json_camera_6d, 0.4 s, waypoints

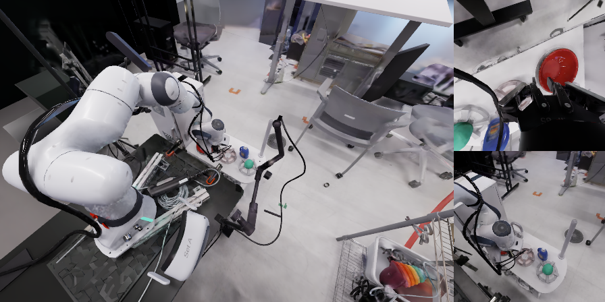R -100 -11 1180, -16 37 92, -56 -80 23, 34. Camera 1035, 1 -56 -83
{"arm": {"position": [-0.100, -0.011, 1.180], "rotation": [-0.816, 0.474, -0.332, -0.557, -0.799, 0.229], "gripper": 0.034}}

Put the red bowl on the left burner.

{"arm": {"position": [-0.108, 0.006, 1.225], "rotation": [-0.819, 0.469, -0.331, -0.552, -0.801, 0.231], "gripper": 0.034}}
